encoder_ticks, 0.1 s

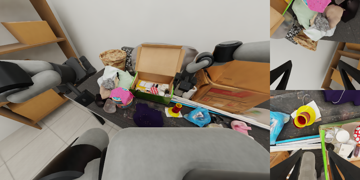R joints -88 71 -83 -110 -6 -30 -72, 389 -204 176, -4 4 -100, 50 86 1, 51. L joints 51 61 126 -146 20 -39 -78, 325 267 324, 79 0 -61, -35 82 -46, 89. Torso joints 519. Base. Camera 63 60 508, 70 1 -71, 0 -100 -1
1049,2859,1100,796,1981,1703,1232,51,2626,2745,3476,382,2281,1600,1159,89,519,0,0,2048

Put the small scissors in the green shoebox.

1043,2910,1085,793,1976,1677,1235,52,2626,2745,3476,382,2281,1600,1159,89,519,0,0,2048
